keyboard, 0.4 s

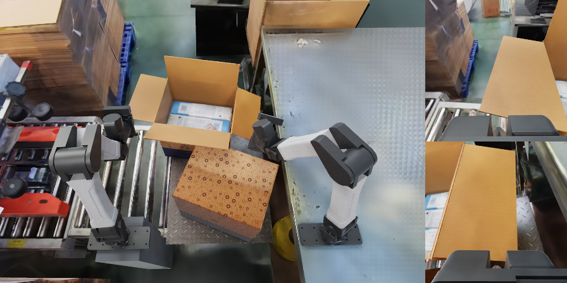R 164 925 494, -15 70 70, 95 29 -9, 0. L -341 898 568, -4 43 90, 100 0 5, 0. Camera 1212, 0 88 48, 100 0 0

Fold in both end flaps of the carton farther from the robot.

R> a5 f20 w19 L> f1 w3
